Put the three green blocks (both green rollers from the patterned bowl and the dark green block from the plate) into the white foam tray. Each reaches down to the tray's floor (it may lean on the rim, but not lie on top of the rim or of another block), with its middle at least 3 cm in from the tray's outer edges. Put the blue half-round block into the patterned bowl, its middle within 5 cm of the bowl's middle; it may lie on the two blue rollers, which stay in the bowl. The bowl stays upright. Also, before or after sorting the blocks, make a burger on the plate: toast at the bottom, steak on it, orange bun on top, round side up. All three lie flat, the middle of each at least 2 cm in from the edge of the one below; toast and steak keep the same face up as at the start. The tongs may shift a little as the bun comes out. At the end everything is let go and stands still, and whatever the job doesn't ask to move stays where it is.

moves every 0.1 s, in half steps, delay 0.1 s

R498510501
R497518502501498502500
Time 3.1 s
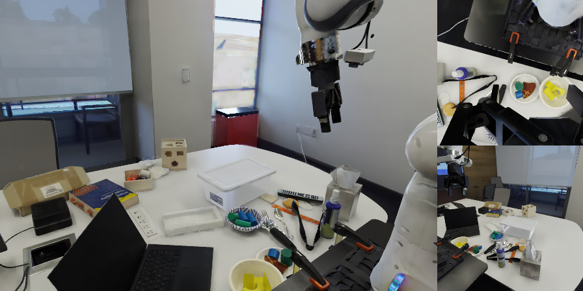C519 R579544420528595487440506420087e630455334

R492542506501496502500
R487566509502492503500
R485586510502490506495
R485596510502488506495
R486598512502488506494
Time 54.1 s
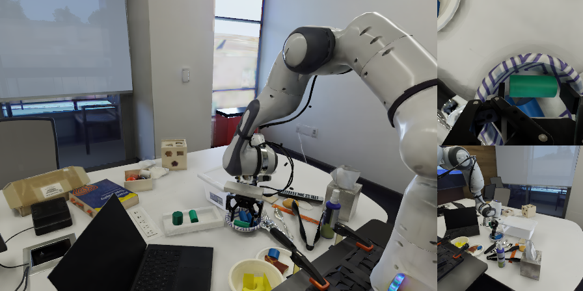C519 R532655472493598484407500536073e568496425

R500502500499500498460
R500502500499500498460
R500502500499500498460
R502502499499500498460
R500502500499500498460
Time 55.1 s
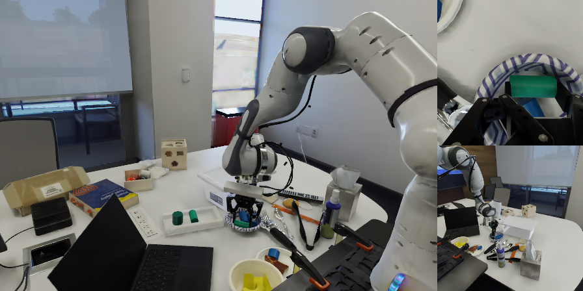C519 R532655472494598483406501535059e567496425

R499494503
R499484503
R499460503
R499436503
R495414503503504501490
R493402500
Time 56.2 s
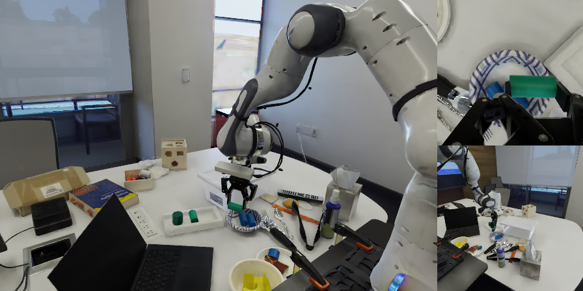C519 R524637476493599488413500550059e566485417

R425494529508552494490
R423504536507552493490
R422514541509552492490
R421528544509550492490
R421538544509550492490
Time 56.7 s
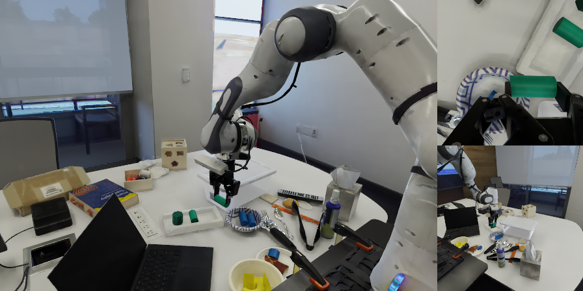C519 R510634480495600494434501575059e557488411

R429556541506550491490
R439568539506550491490
R459562533505536494490
R475566527504524495490
R487564521503516498490
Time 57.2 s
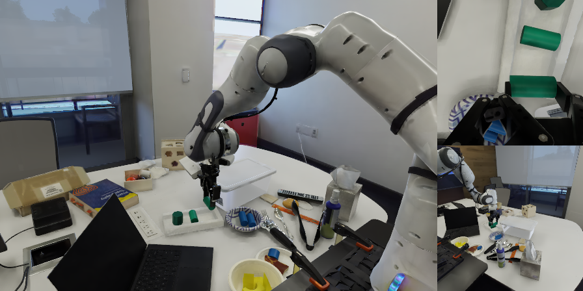C519 R499640484500600499458501591059e547499408

R492554517502510499490
R496548515500506500490
R496542512
R497538509
R497536509
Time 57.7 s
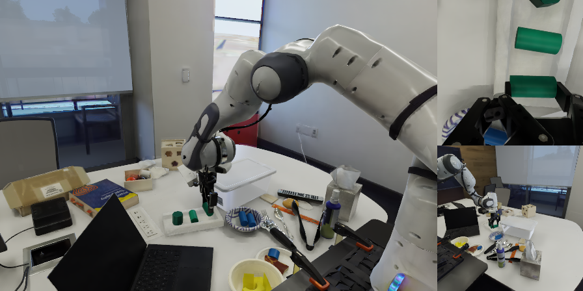C519 R499647485501600499462501593059e545506409

R498534508
R498528508
R498526508
R498526508
R498524508
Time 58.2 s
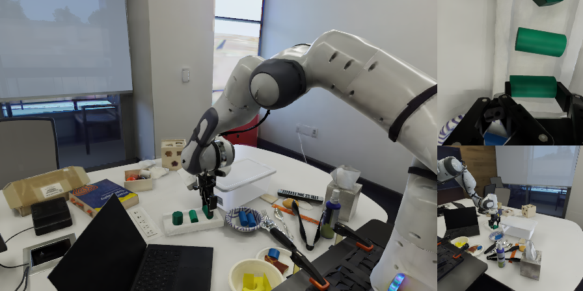C519 R498651486502600499462501593059e544509410

R497524507
R497522507
R497518507
R497516507
R497514507
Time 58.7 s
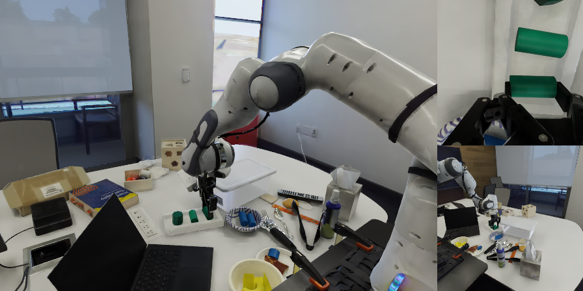C519 R498652486502600499462501593059e544510410

R497514507
R499514506
R498512504
R497508502
R496502501
R496498501
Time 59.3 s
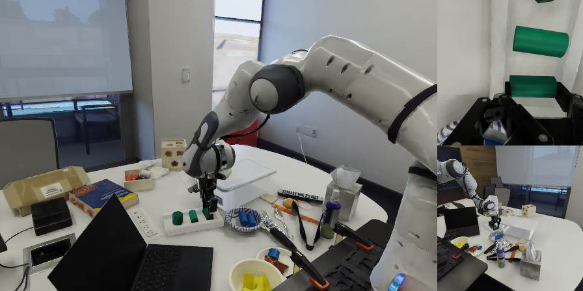C519 R499654486501600499464502593059e545512411

hold
hold
hold
hold
hold
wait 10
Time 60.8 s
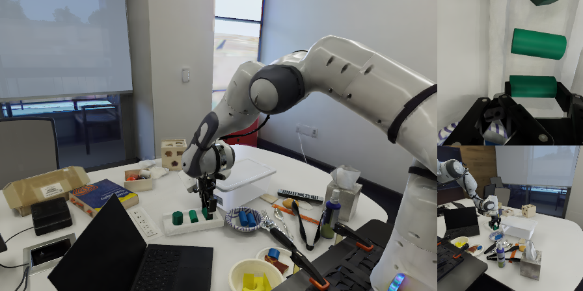C519 R498654487500600499463501593059e545512411

R503498498502500499516
R503498498502500499516
R502498499502500499516
R502498499500500500511
hold
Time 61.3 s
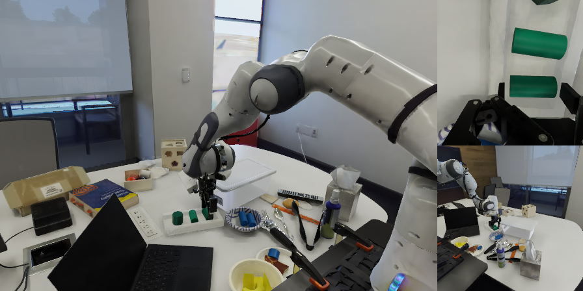C519 R498654487500600500463500593074e545512411

hold
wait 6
R500492500
R500482500
R502458499
R504436495
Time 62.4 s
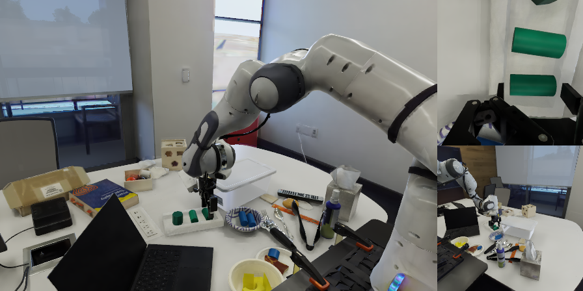C519 R498653487500600500463500593075e545510411

R518424480500490500500
R531420464499480498500
R549434445499472498500
R562448434501468497500
R570468426501466497500
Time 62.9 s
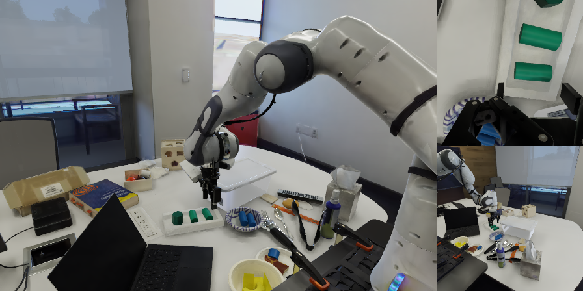C519 R501641484499600500455499589075e547499408

R573480422501464497500
R571486420502464499505
R570488421502462499505
R568486425500462500505
R564486427500462500500
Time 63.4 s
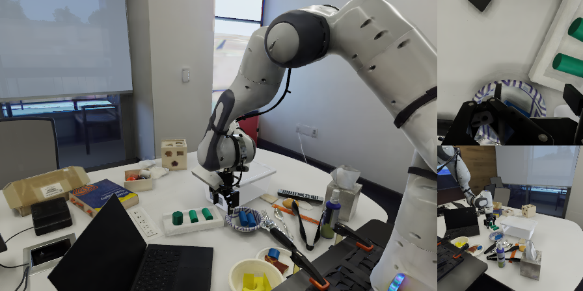C519 R514640471500600501437499578081e551487404

R563484433499462503500
R562484434499462503500
R563484436499462503500
R561484437499464503500
R558486436499464503500
